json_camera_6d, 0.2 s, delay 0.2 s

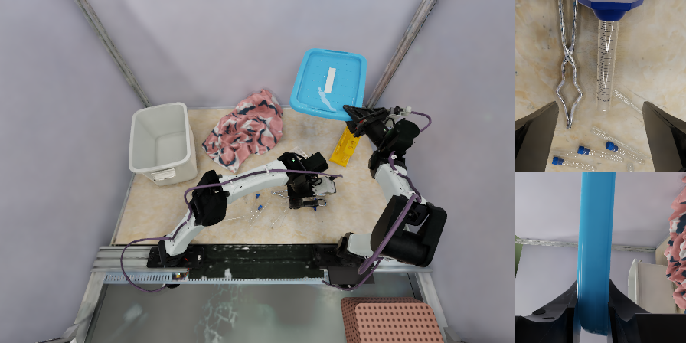R 293 -200 705, -41 -83 38, 1 42 91, 17. L 151 97 829, 36 44 82, -1 88 -47, 80. Camera 859, -3 -48 -87
{"right": {"position": [0.293, -0.200, 0.705], "rotation": [0.910, -0.381, 0.161, 0.014, 0.417, 0.909], "gripper": 0.017}, "left": {"position": [0.151, 0.097, 0.829], "rotation": [0.933, -0.160, -0.323, -0.011, 0.883, -0.469], "gripper": 0.080}}

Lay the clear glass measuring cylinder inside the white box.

{"right": {"position": [0.293, -0.200, 0.705], "rotation": [0.910, -0.381, 0.161, 0.012, 0.415, 0.910], "gripper": 0.000}, "left": {"position": [0.156, 0.102, 0.825], "rotation": [0.924, -0.142, -0.354, -0.047, 0.878, -0.476], "gripper": 0.081}}
